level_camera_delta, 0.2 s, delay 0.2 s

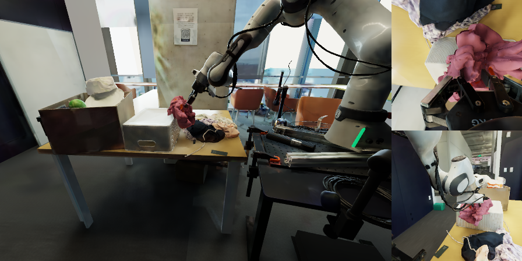R -54 246 963, -53 83 18, -10 15 -98, 43. Camera 482, 0 40 92, 100 0 0

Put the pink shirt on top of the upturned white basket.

R467416507496509503461
